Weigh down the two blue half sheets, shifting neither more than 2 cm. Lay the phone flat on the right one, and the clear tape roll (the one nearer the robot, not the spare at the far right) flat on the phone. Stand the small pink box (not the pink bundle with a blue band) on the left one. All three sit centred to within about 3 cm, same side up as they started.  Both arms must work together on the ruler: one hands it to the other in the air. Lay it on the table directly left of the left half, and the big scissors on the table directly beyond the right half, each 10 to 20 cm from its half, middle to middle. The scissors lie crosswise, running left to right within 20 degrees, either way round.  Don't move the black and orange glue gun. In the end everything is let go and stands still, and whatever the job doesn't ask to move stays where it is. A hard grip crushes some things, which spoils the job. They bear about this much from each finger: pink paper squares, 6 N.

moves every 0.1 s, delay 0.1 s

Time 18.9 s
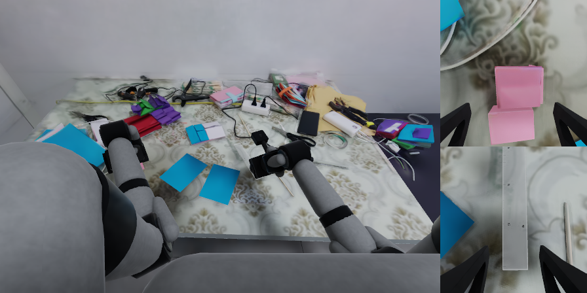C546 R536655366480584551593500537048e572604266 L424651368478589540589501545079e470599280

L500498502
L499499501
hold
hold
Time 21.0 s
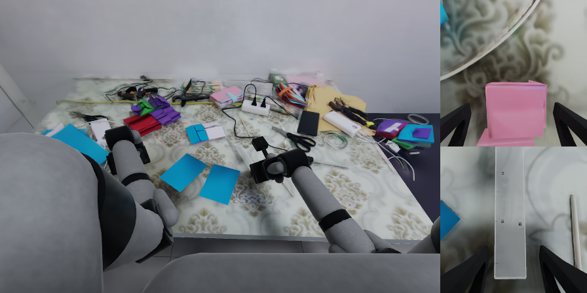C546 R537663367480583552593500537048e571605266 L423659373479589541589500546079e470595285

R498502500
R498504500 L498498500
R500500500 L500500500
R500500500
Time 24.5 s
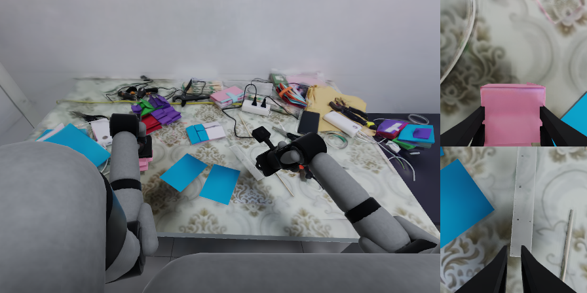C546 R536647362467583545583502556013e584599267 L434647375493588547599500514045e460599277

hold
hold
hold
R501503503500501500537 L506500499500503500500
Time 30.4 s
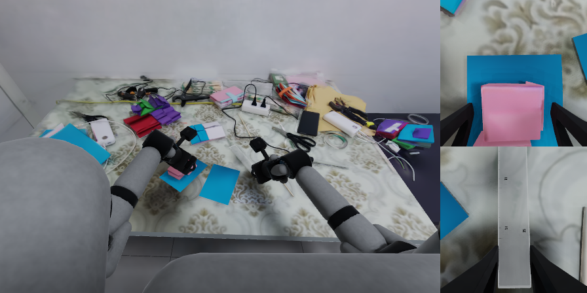C546 R536663367472582550587500549029e577602268 L473658374529588538580500440073e446594274

R500500500500500500486
R501500500500500500486
R500493499 L500492500
R501485499 L500486500
R500468499500497501490 L502472498500502500500
R500456499501495501490 L502462496500504500500
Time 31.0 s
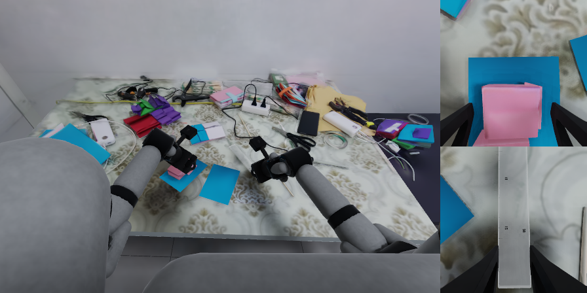C546 R535658366471583548587501550029e579601268 L473654373528588538580501439073e444593273

R502461497501489500490 L506462493501510498488
R500470493501483500490 L508469490502514498488
R503481488501481499490 L507478486501515498493
R503483490502481500490 L509481486501516498500
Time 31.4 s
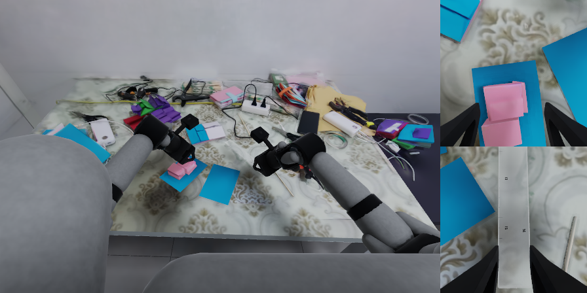C546 R535648362462583541575501566029e589594269 L476641370536586535569501427061e437588272

R501483490501481500490 L510481486501516498500
R501484490501481500490 L510479487501516498500
R501484491502481500490 L510479488501516497500
R503486491502481500490 L510480487501516497500
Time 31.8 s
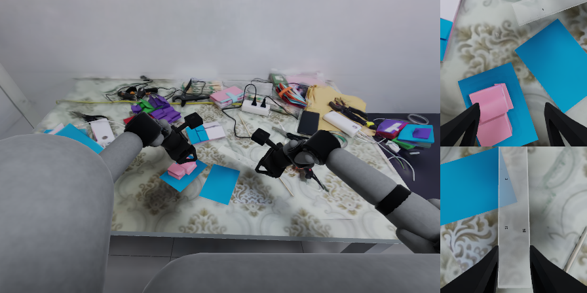C546 R535644357451582529555502584029e599585270 L480634366546584528551501414061e430583270

R502486491502480500490 L511482485501516497500
R502487490502481499490 L512483484501516497500
R503488490502481499490 L514487482500516497500
R503489490501481499490 L516490481500516498500
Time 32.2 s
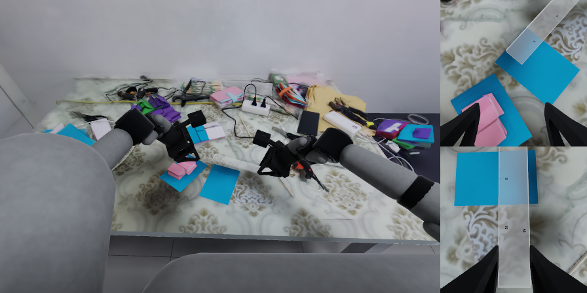C546 R534641351444581516529501596029e604577270 L485629360554582519531502405061e426579269

R503490490501482499490 L518494478500516497500
R503489490501482500490 L519496477500516497500
R503492492501486500490 L521501476499515497500
R504494496501491499490 L523506475498515497500
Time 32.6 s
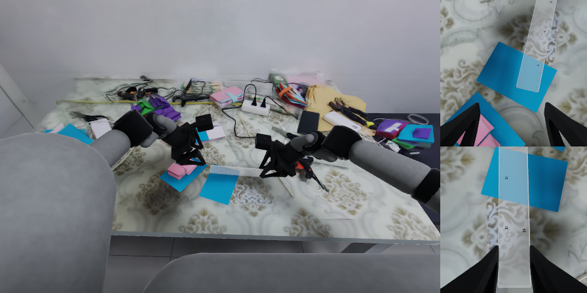C546 R535638347442581502505501600029e607573271 L494628351561579505507502400061e425578268

R501495498501495499490 L514504483499509499500
R500496500 L510507492499504500500
R501496501 L512510495499503500500
R500496500 L515510495499503499500
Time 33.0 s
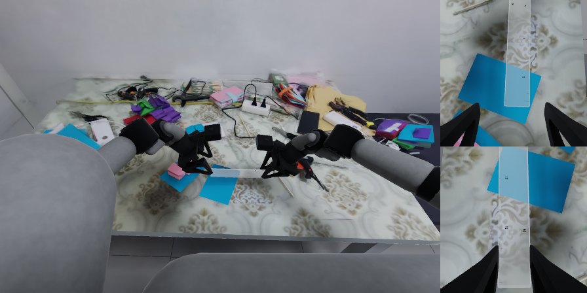C546 R535638346442582501503501600029e607572271 L498631348561579501500501400061e426579268

R500496501 L509508498
R500496501 L507507499
R500496501 L506507499
R500498500 L506506499
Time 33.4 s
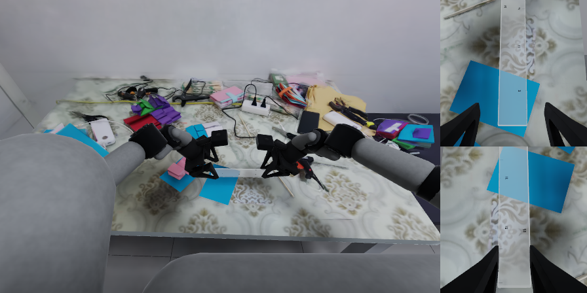C546 R536637346442582501502500600029e607571271 L502634347561579500499501400061e428581268

L505506499
L505505499
L504506499
L503504500
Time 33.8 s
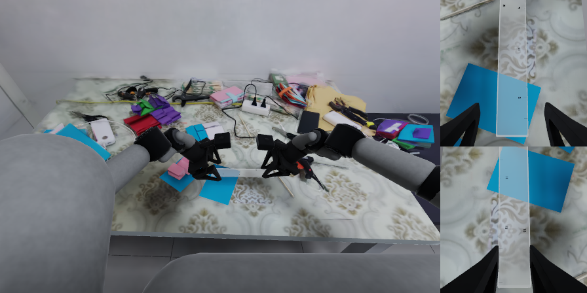C546 R536637347443582501502500600029e608571271 L503636347561579500499501400061e429583269

L502502499
hold
hold
hold
L501500499500500500460
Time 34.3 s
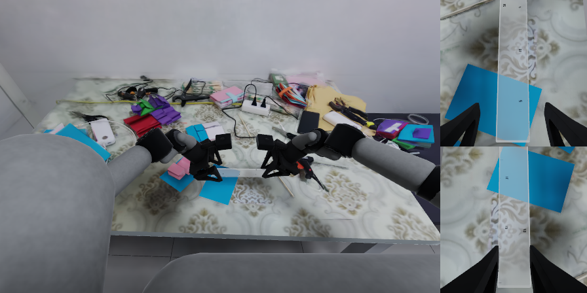C546 R536637347443582501502500600029e608571271 L504637347561579500499501400054e430583269

L501500499500500500460
L500499499500500500468
L500499500500500500486
L500500500500500500486
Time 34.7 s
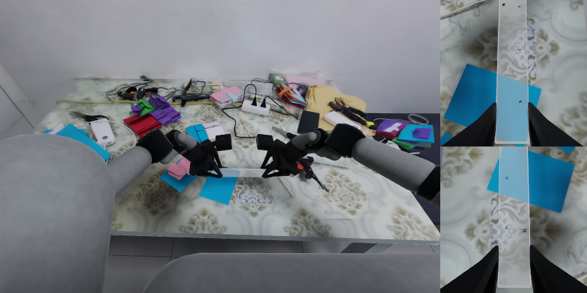C546 R536637346443582501502500600029e608571271 L504637347561579500499501400029e430583269

L500499500500500500486
R500499500500500500536
R500499500500500500536
R500499500500500500527
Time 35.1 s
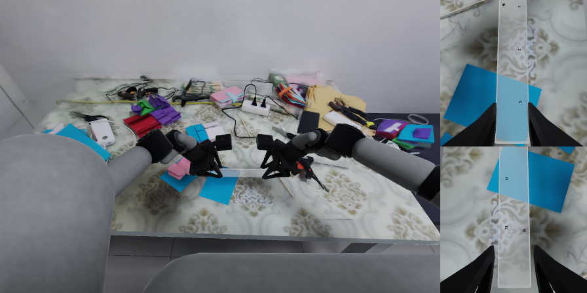C546 R535637347443582501502500600057e608571271 L504637347561579500499500400029e430583269

R501500500500500500507
hold
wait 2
R509495500 L490499500
R517490500 L481499500
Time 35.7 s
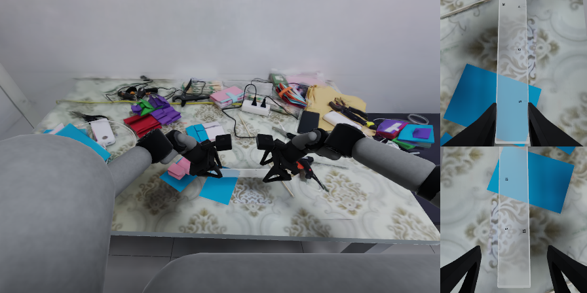C546 R536637346443582501501500600063e608570271 L503637347562579500499501400029e429583268

R522491504499505499480 L469501500500498500490
R523494508499509497480 L464502499499497500490
R522496509499511497491 L462503498499496500490
R514496508501507498500 L478501497
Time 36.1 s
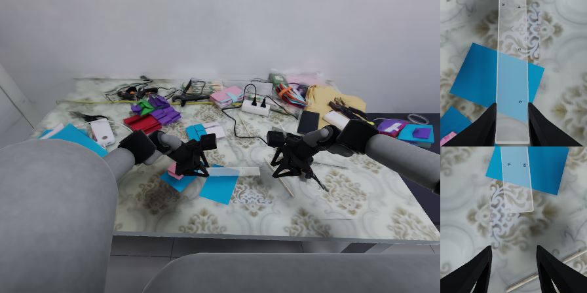C546 R545635348445584504510502600042e611567269 L490638348562579503503502400029e425581264

R511500510500509498500 L478503498499493500490
R510504512499513497500 L472504501499488499490
R509504511499513497500 L468505501499488501490
R509504514500514496500 L468507500499486501490
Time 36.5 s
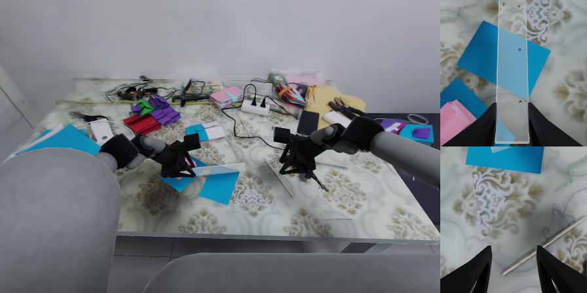C546 R551636351451587511524501597043e611567269 L479639349560579511516501401029e421580260

R512506516499517496500 L469505501499484499490
R508504512499512498500 L476505500499489500490
R508505512498513497500 L478506499499489500490
R512508514497517496500 L472505501499484499490
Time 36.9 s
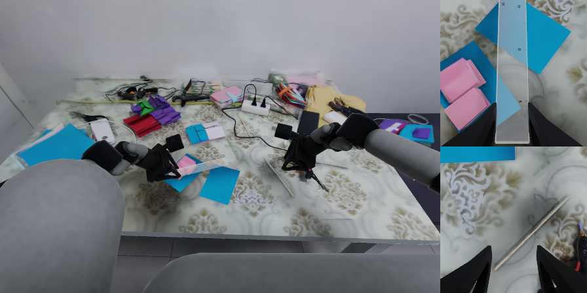C546 R556639357461590518545501589043e608570271 L467642351558578524537501407029e419580254

R507504512499512498500 L476505500499488501490
R507503512499512498500 L478505499499489501490
R511507513497516497500 L473504501500485499490
R509505510498512498500 L476504501499488500490
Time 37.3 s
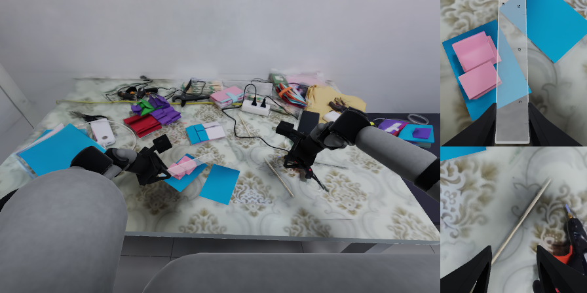C546 R560641361468592523559501581043e606573273 L457643352552578534553502415029e418581251

R503502507499507499500 L478507498498489500490
R503502507499507499500 L471507501499485499490
R504501505499506499500 L477506501499488500490
R501499503 L478507500499488500490e500501495
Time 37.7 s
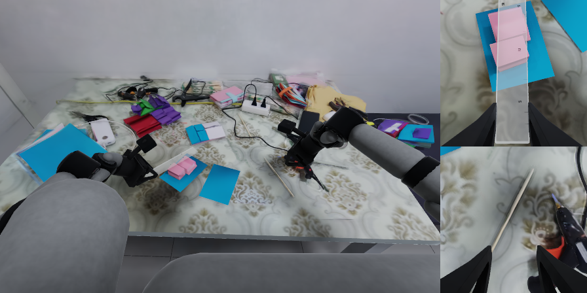C546 R562642363471593524565501576043e603575275 L447645353545579541566502425029e418582247

L472506501500484499490e502504494
L474506500499488500490
L475507500499488499490
L472507502499484498490
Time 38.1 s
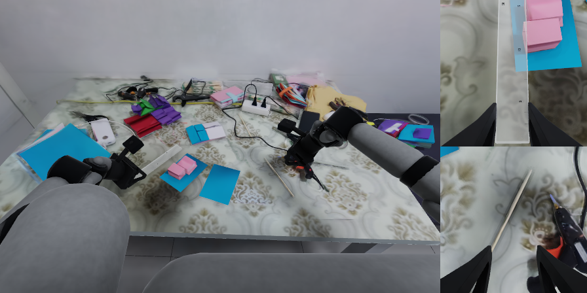C546 R562642363472593524566501575043e603575275 L436647354537578550580501440029e419584245

L476506500499487500490
L483511500499490499490
L483515501499490499490
L480516501499490499490
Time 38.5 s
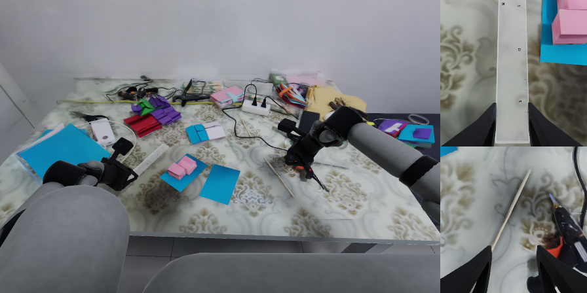C546 R562642364472593524566501575043e602575276 L429652354530579554587501451029e421587245

L491514501500494499490
L498513502
L501511502
L499508503
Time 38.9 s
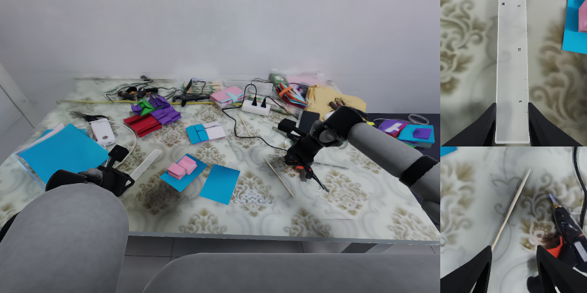C546 R562642364472593524566501575043e602575276 L427658354528579555590499456029e424590245

L499505504
L500503503
L500504502
L500505501
